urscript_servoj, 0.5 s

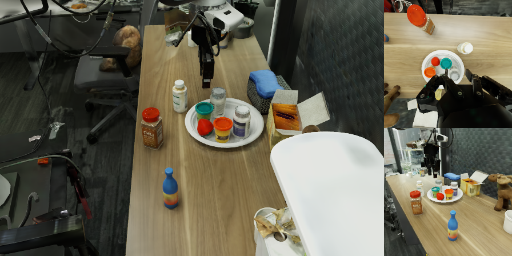R joints 2 17 6 -101 -2 118 15, 632 74 127, -1 1 -100, 14 99 1, 53. Camera 428 -697 635, 16 74 -65, 98 -22 -1
servoj([0.0284, 0.3054, 0.0968, -1.7638, -0.0366, 2.0573, 0.2679])
rq_move(91)

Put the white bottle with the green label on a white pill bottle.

servoj([0.0854, 0.1448, 0.1310, -1.9866, -0.0350, 2.1200, 0.3683])
rq_move(93)
